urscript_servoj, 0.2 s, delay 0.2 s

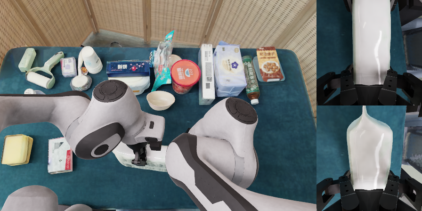R joints 23 -21 5 -167 29 138 50, 257 -68 148, -19 23 -95, -98 -1 20, 53. L joints 95 34 -115 -165 20 141 3, 259 47 141, -22 -23 -95, -98 2 22, 47. Camera 156 10 852, 36 2 -93, 13 -99 2
servoj([0.3978, -0.3687, 0.0869, -2.9086, 0.4987, 2.4097, 0.8756]) # right
rq_move(95) # right
servoj([1.6638, 0.5863, -1.9997, -2.8759, 0.3547, 2.4676, 0.0483]) # left
rq_move(113) # left

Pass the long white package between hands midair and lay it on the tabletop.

servoj([0.3993, -0.3184, 0.0938, -2.8936, 0.5335, 2.4249, 0.8405]) # right
rq_move(235) # right
servoj([1.6658, 0.5821, -2.0014, -2.8731, 0.3561, 2.4670, 0.0482]) # left
rq_move(240) # left
